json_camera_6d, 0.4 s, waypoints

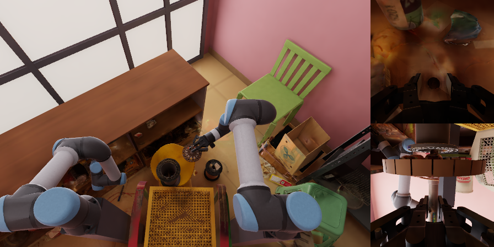R 47 160 1374, -83 48 -29, 56 71 -43, 15. L -677 279 1652, -37 0 93, 80 -51 31, 40. Camera 1588, 0 -51 -86
{"right": {"position": [0.047, 0.160, 1.374], "rotation": [-0.003, 0.518, 0.855, 0.559, 0.710, -0.429], "gripper": 0.015}, "left": {"position": [-0.677, 0.279, 1.652], "rotation": [-0.475, -0.859, -0.190, 0.800, -0.512, 0.313], "gripper": 0.040}}

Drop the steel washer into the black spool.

{"right": {"position": [0.048, 0.161, 1.375], "rotation": [-0.002, 0.518, 0.855, 0.559, 0.710, -0.429], "gripper": 0.000}, "left": {"position": [-0.677, 0.280, 1.652], "rotation": [-0.476, -0.859, -0.190, 0.800, -0.512, 0.313], "gripper": 0.000}}
